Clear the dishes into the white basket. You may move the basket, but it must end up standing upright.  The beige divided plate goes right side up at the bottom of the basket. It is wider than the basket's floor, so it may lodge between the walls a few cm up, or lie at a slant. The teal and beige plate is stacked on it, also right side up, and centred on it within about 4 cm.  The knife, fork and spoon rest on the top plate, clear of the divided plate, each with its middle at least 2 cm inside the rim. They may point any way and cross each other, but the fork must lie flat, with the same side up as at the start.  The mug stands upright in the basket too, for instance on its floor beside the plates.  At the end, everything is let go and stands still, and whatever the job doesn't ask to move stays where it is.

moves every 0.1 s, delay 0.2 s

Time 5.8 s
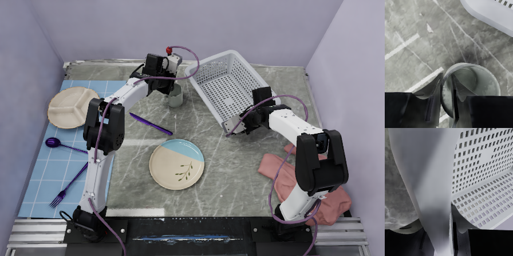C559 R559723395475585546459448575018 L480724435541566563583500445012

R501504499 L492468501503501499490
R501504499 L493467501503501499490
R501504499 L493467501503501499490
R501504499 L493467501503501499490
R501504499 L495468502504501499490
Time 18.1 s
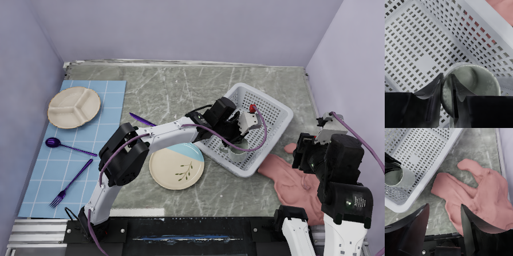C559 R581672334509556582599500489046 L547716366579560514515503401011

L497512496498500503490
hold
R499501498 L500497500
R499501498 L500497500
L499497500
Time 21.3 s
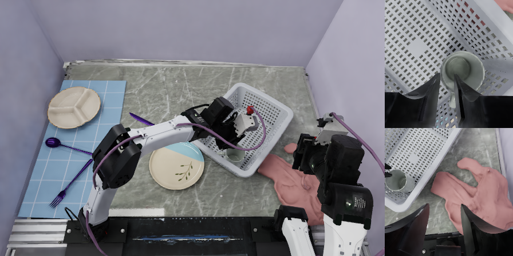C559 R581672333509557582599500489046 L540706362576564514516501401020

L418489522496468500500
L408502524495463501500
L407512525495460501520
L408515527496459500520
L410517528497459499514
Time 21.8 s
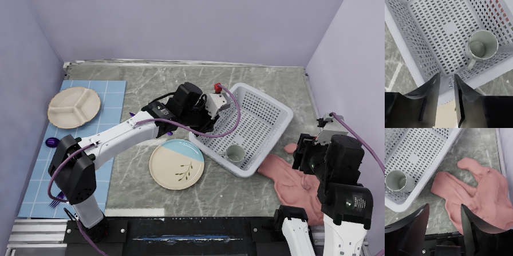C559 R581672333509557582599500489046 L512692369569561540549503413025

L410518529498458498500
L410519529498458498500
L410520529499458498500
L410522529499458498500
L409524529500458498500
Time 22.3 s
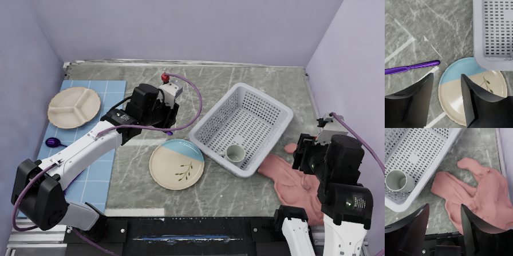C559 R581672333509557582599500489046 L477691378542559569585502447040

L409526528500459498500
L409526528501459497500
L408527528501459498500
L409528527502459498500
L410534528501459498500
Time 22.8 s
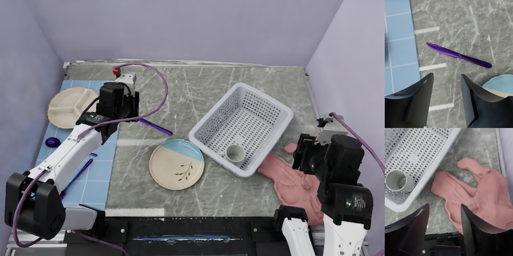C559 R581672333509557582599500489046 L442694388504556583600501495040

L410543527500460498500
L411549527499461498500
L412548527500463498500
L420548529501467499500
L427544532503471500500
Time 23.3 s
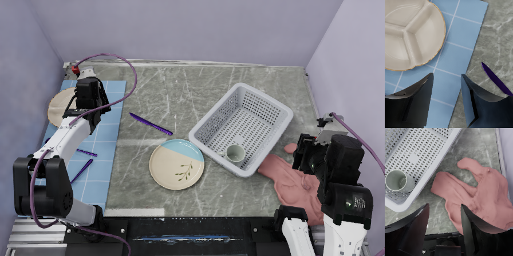C559 R581672333509557582599500489046 L409705397466556575591500541040

L443542529504478500500
L456544522502483500500
L470538514501489500500
L480531510501492500500
L486520506501494500500
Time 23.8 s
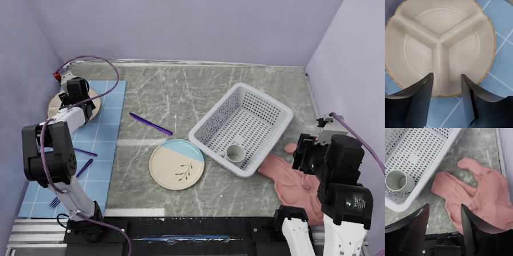C559 R581672333509557582599500489046 L390721405449558563578501562040

L489514504502495500500
L490512503501495500500
L490512502501495500500
L490514501500495500500
L490514500500495500500
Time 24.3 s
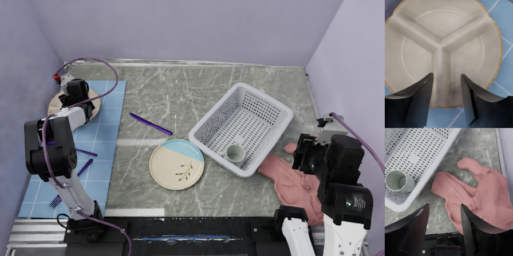C559 R581672333509557582599500489046 L389723406448557564578500563040

L492514500499496500500
L495509499
L498503500
hold
hold
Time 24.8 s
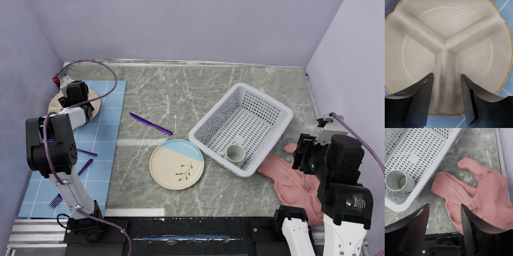C559 R581672333509557582599500489046 L386727406445557561575501566040

hold
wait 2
L496505504501502500500
L492510509502503500500
L489517509501503500500
L489523507499504500500
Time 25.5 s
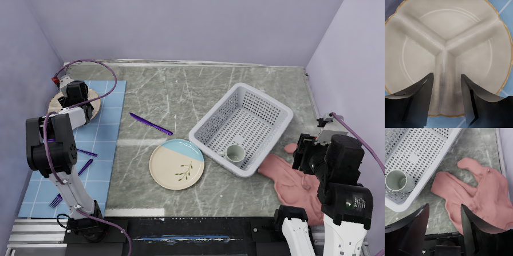C559 R581672333509557582599500489046 L385726407444556562574500567040

L494519506498505500500
L498513507499505501500
L501508507500505501500
L502507507501505501500
L503509505500504501500
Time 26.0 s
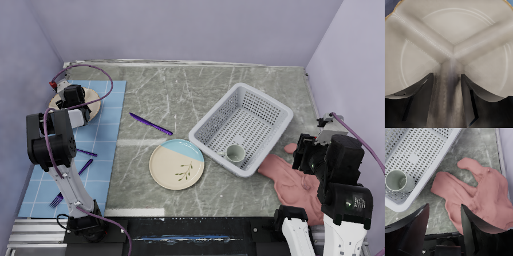C559 R581672333509557582599500489046 L381733408444556561574500568040

L503511504499504500500
L503514501498504500500
L504516499497504500500
L504516498496504500500
L505516496495504499500
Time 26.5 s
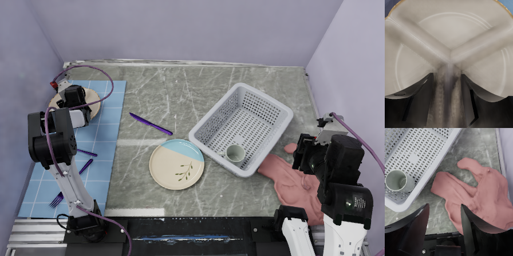C559 R581672333509557582599500489046 L381734411444554563574498567040

L505516495495504499460
L506516494494504499460
L506516494494504498475
L505516492494503499491
L505516492494503499490
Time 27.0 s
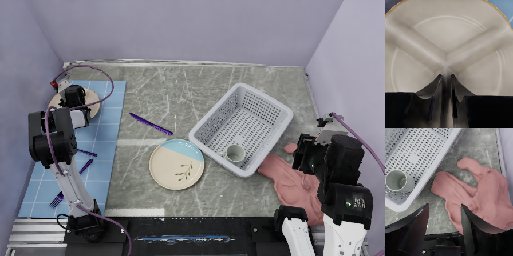C559 R581672333509557582599500489046 L381734412444553564575497567010

L505515492494503499490
L505512488492502498490
L506508484489502498490
L507494483490502498490
L509481481490502498490
L511468482493502499490
L512457483495501500491
L509455490500501501491
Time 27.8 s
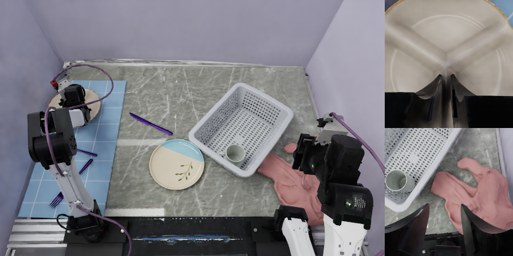C559 R581672333509557582599500489046 L382733409447558562575499566010

L506453497504501503491
L504455505507500503491
L502456509509500504491
L501457511510500504491
L500457512511500504491
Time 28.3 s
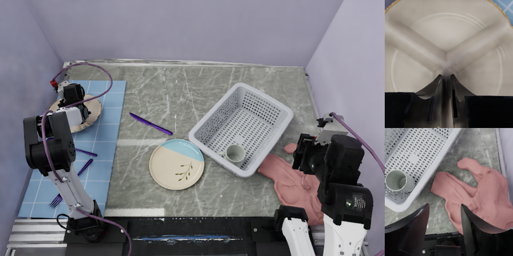C559 R581672333509557582599500489046 L384732403449565556576504565010

L500457512511500504491
L500457512511500504491
L499458513511500504491
L497459515512499504491
L494462516513498504491
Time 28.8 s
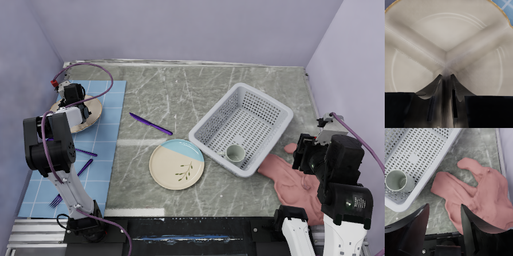C559 R581672333509557582599500489046 L386731402449566556577505564010

L493469515512498504491
L493479513509498503491
L495488511506498502491
L496495507504499501491
L498499504
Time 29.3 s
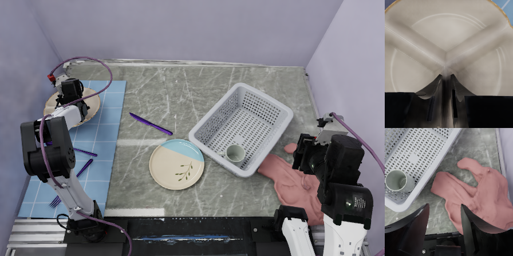C559 R581672333509557582599500489046 L385722405447559561576502564010

L499503501
L500505499
L500506498
L500506498
L500506498
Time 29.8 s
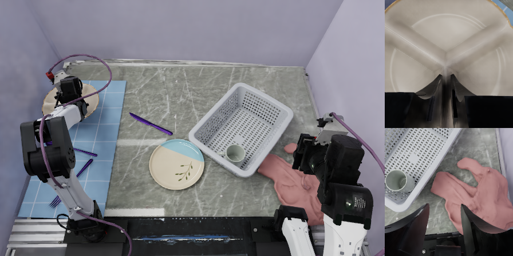C559 R581672333509557582599500489046 L384720407446556563576500565010

L506506497498501499491
L511505496497502499491
L524502493497505499491
L537498490496508499491
L556492485496512499491
L569487480496515498491
L578483477496517498491
L580483476496518498491
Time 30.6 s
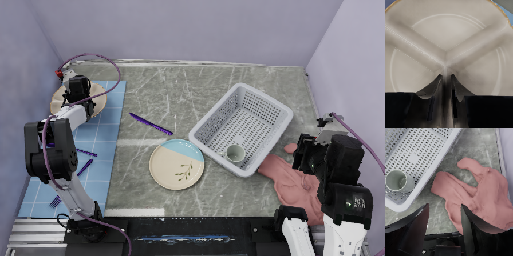C559 R581672333509557582599500489046 L398717407453556568583501556010

L581487475496518498491
L579492473494517499491
L578496472493517499491
L576497473493517500491
L576494476494517500491
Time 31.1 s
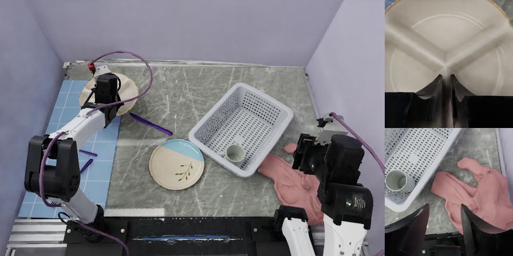C559 R581672333509557582599500489046 L432705403475554581595498531010

L576487480496517500491
L578479484498517499491
L579475488500517498491
L580481488499517499491
L580492488497518500491
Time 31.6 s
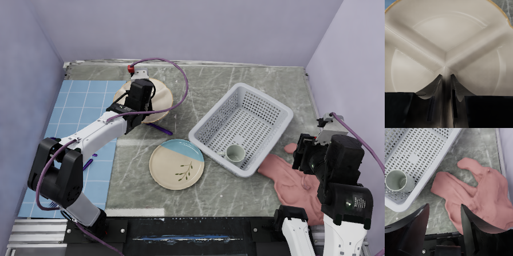C559 R581672333509557582599500489046 L465699397498555584600498504010

L580505486494518502491
L580512485492519503491
L581513484492520504491
L583511483493522503491
L584512483494523503491
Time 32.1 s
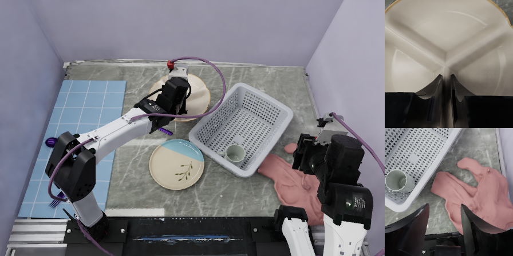C559 R581672333509557582599500489046 L497693393519554582598497479010

L585515482494524503491
L581520482494523504491
L577523483494522504491
L567525483494520505491
L558524485494518505491
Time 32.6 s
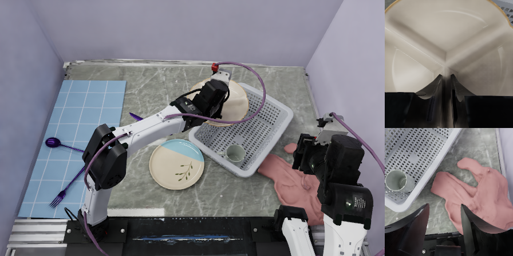C559 R581672333509557582599500489046 L531695389539555574590495456010

L546521487495515504491
L538518489496513504491
L526514491496510503491
L519511492497508503491
L511509492497506502491
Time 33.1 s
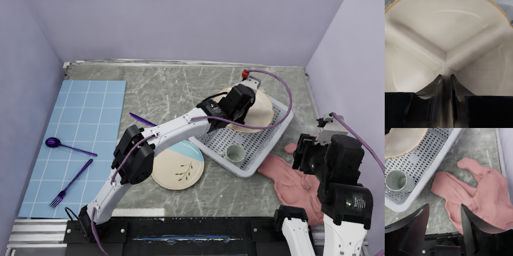C559 R581672333509557582599500489046 L549700388549557567582496443010

L506507492497505503491
L504507492497505502491
L504507492497505502491
L505508492497505502491
L504508492497505502491
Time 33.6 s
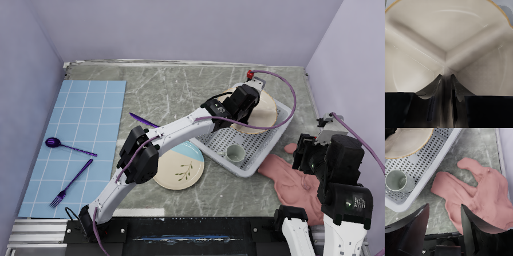C559 R581672333509557582599500489046 L551701388549557566582496442010

L504507493497504502491
L503506494498503502491
L502503496
L501501498
hold
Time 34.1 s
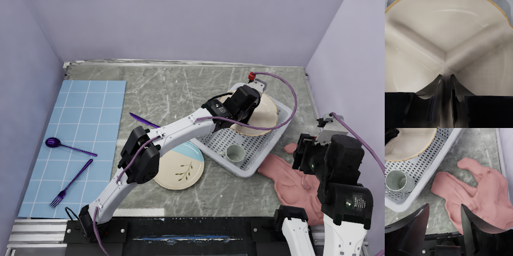C559 R581672333509557582599500489046 L552703386551560562579496439010

L500498502
L499498502
L499499502
hold
L503500504502499497491
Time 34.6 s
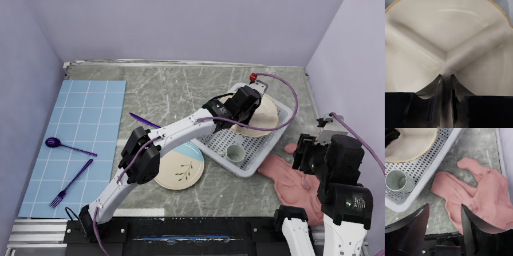C559 R581672333509557582599500489046 L552703385551560562579496439010

L506500507503500495491
L507514508503500496491
L507529508503500497491
L504548505500500500491
L500560504498499503491
L499558504498499503491
L499551503
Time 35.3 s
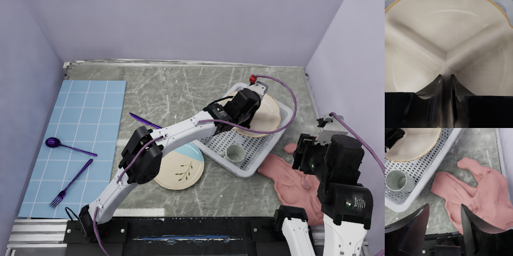C559 R581672333509557582599500489046 L555709387553557563579495438010

L499537503
L500525504501500499491
L500519504501500499491
L497525501
L495526499498500502491
